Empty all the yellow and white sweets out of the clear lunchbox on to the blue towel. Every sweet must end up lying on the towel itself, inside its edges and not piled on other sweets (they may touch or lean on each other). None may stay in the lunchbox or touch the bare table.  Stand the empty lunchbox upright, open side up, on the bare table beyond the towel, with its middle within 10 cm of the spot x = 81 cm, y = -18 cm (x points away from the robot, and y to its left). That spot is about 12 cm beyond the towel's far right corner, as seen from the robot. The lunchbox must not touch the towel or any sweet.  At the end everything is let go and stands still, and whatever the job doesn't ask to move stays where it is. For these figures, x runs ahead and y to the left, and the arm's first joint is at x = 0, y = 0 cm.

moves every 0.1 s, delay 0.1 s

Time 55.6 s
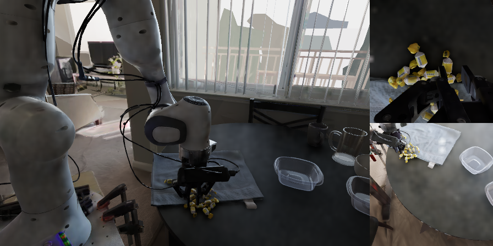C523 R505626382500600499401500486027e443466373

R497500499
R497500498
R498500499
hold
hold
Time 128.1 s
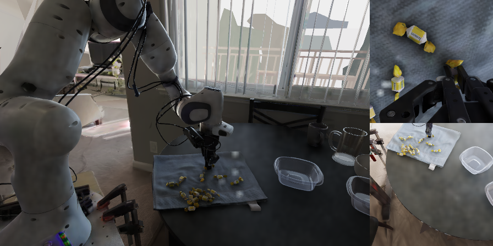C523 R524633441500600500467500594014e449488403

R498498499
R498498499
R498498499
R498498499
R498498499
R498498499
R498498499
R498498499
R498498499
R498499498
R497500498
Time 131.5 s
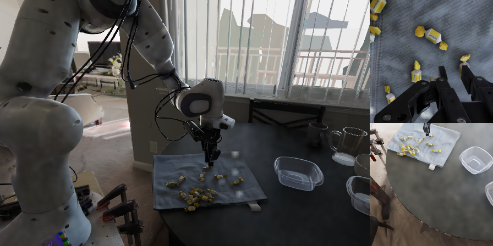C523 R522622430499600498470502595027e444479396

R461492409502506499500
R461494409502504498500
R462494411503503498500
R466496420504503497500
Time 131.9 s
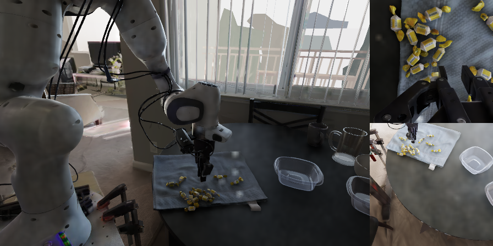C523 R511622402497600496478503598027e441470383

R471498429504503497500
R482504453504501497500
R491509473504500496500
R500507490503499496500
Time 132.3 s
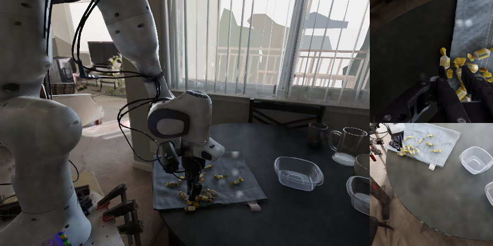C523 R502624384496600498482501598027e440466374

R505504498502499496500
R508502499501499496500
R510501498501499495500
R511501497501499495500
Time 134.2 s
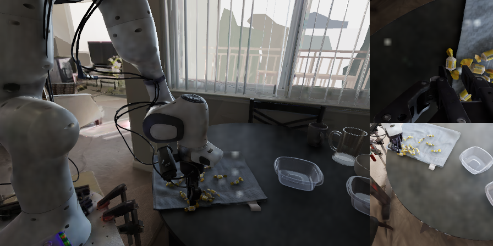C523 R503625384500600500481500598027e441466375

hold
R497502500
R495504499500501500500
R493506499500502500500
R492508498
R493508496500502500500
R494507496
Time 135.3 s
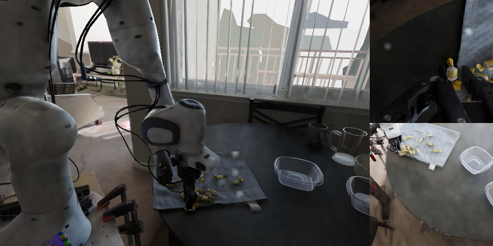C523 R500629383499600500485499599027e444468377

R498509497
R500510498
R501509498
R503508499
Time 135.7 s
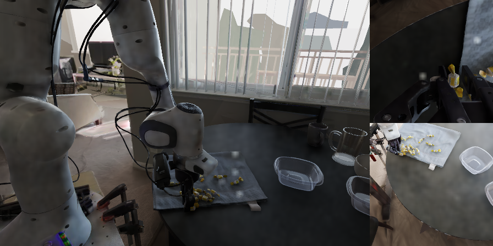C523 R499632383498600500485499599027e446469378

R503507499
R506505498
R509503498
R510501497
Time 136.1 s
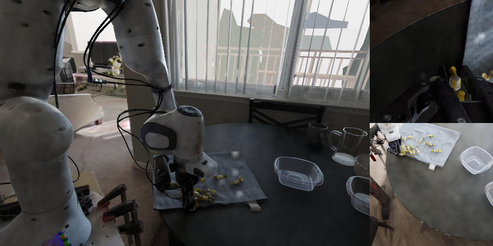C523 R500634383498600500485500599027e448471380

R510500498
R508500495
R506500492
R505500491
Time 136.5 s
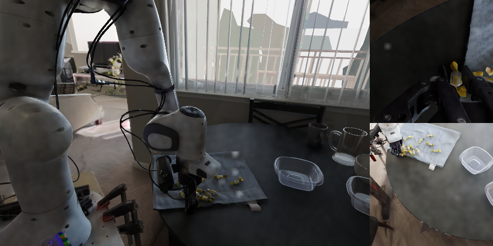C523 R502634382499600500485500599027e449471380

R504502491
R503503493
R502503495
R501502498
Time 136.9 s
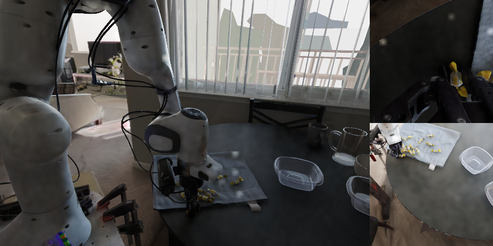C523 R503635380499600500485500599027e450472379

hold
hold
hold
R502500499
R502500499
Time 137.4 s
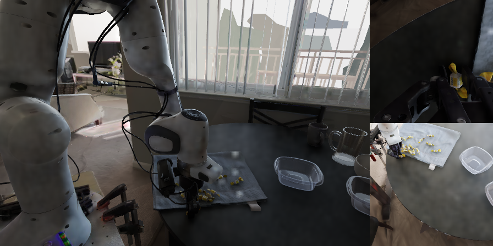C523 R503635380499600500484500599027e450472379

hold
hold
hold
R500500500500500499473
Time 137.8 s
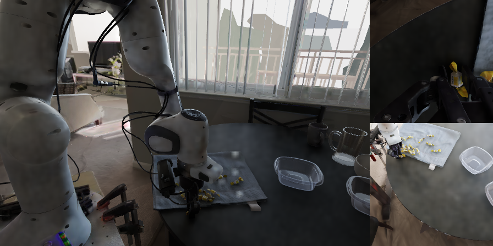C523 R503635380500600500484500599025e450472379

R500500500500500500473
R499500500500500500477
R499500500500500500487
R499499500500500500487
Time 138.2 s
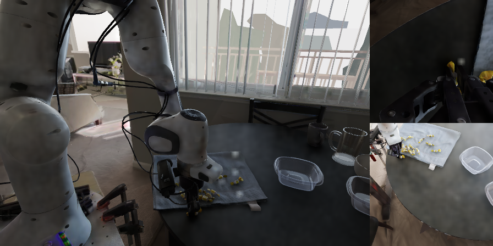C523 R503635380500600500484500599013e450472379

R499499500500500500487
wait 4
R499495500
R499490500
R499480500
R498470501
R494467503
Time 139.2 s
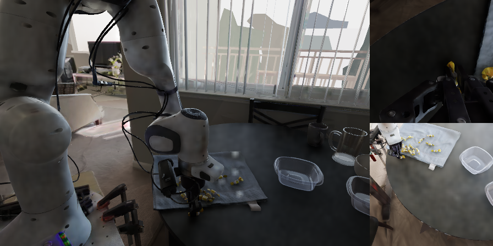C523 R506631378502600498483503598013e447470378

R489467506502502502490
R486476506503502503490
R485484505503502503490
R486491504502502503490
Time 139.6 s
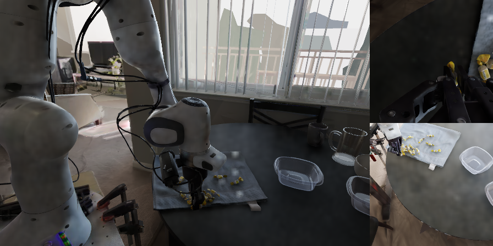C523 R506625379503600499483502599013e443467375

R488495503501501503490
R490497503501501503490
R490497503501501503490
R492497503501501503490
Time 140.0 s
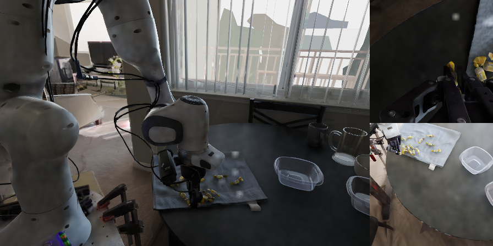C523 R504625379501600499483502599013e441466373

R495496502
R498497502
hold
hold
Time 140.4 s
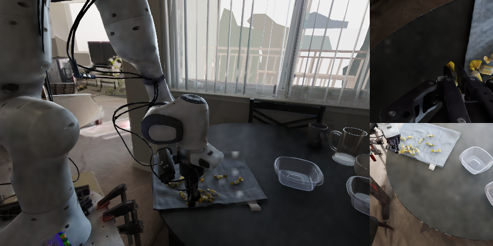C523 R503624380500600500484500599013e441465372

hold
R501502499
R501502499
R501502499
R501502499
R501502499
R501501499
R501501499
R501501499
R501501499
R501501499
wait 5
R501500507
R501500514
R500499534
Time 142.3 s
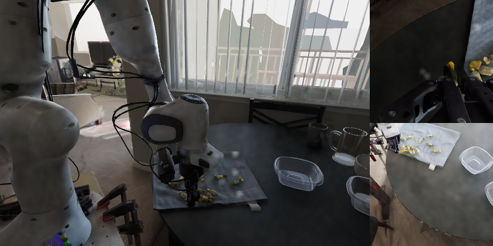C523 R503624380500600500484500599013e440465373

R498499551
R497500566
R496501573
R497501574
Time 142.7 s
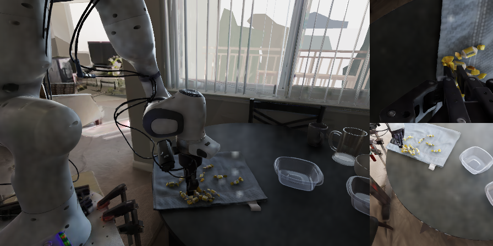C523 R502623397500600501483499599013e438466377

R498502573
R499502573
R499502573
R500505571
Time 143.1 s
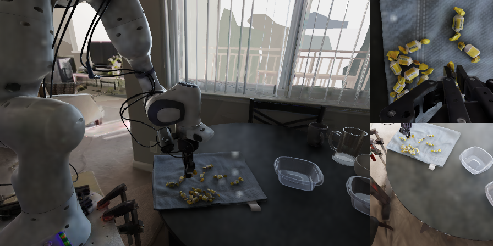C523 R501622419500600501483499599013e436469385

R500507570
R501519551
R501531534
R502533516
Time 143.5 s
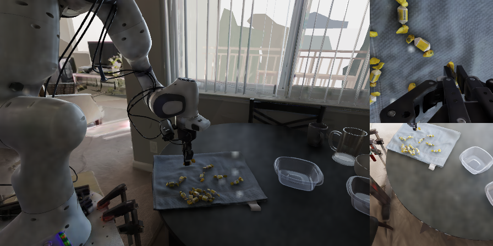C523 R500626437500600499482501598013e435475395

R502530507
R504519505
R505510505502502500490
R505503506503501499490
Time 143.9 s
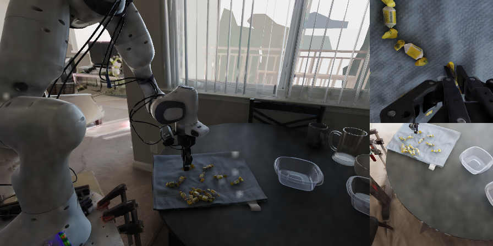C523 R500632437499600497483503599013e437479400

R503501506504501499490
R502500506504501499490
R502501505503501500490
R501500503
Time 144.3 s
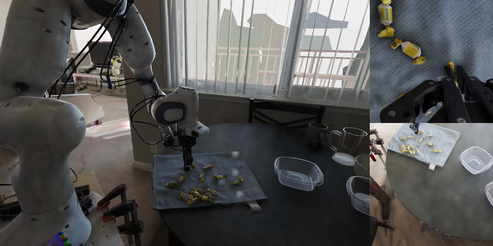C523 R501632438500600499485501599013e437479400

R501500502
hold
hold
hold
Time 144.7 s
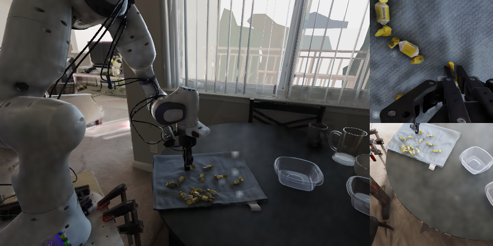C523 R501632438500600500485500599013e437479400

hold
hold
hold
R500500500500500500515
R500500500500500500514
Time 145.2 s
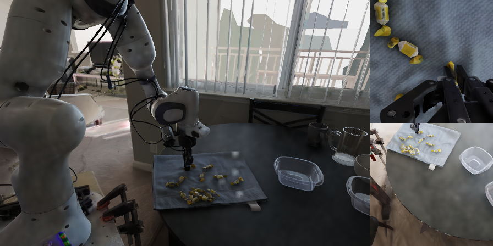C523 R501632438500600500484500599013e437479400

R500500500500500500514
R500500500500500500505
hold
hold
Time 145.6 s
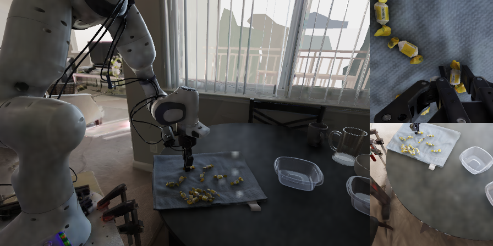C523 R501632438500600500484500599027e437479400

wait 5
R500493500
R500485500
R496472487
R490459474
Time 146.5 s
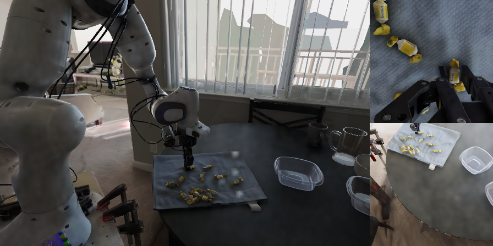C523 R502631439501600500485500599027e437478398

R478463450499501501510
R465471431500502502510
R456481418500503503513
R454487414500503502506
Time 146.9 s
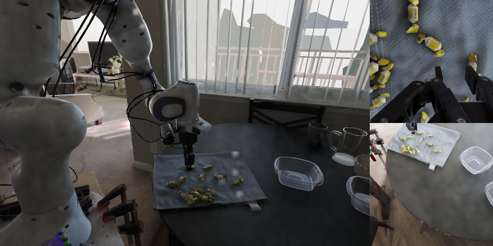C523 R500624424501600499486501599039e434471390

R454491416501502502510
R454494421502501502506
R461507443503500502505
R468519462503500501500
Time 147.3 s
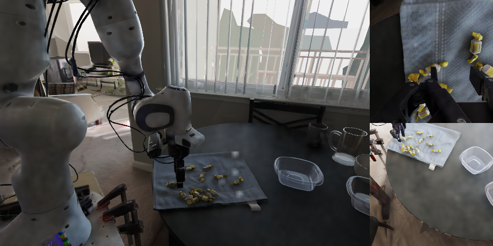C523 R491624400501600498489502599049e434466380

R479522481
R488522490
R495516494
R499509497
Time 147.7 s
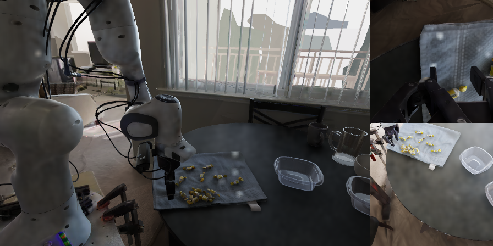C523 R485630396500600500489500599050e436467380

R502504499
R502501500
hold
hold
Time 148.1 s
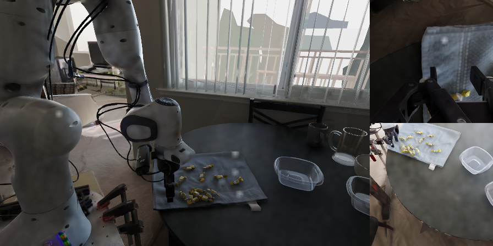C523 R485631396500600500489500599050e437468381

hold
hold
R500503500
R500506500
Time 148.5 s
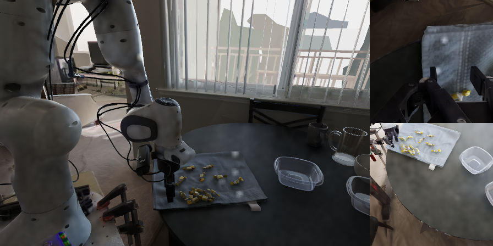C523 R485631396500600500489500599050e437468382

R500508500
R501509499
R502508499
R502507500
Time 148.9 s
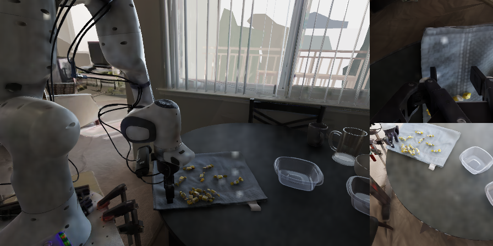C523 R485633396500600500489500599050e439469383

R502506500
R501505500
R501504500
R501504500
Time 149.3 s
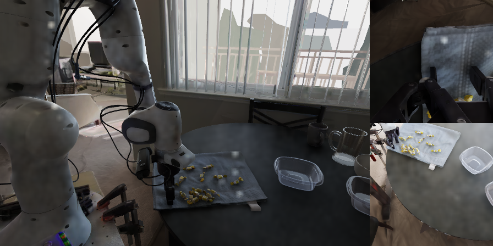C523 R485634395500600500489500599050e441470384

R501504500
R501504500
R501503500
R500500500
